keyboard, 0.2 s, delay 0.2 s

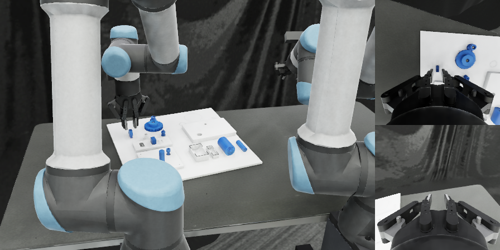R 331 471 1220, 2 64 77, 100 -1 -2, 34. L -180 602 1137, 0 100 0, 91 0 41, 24. Camera 661, 0 47 88, 100 0 0

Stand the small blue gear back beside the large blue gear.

R> x1 L> d9 r1 w17 e1
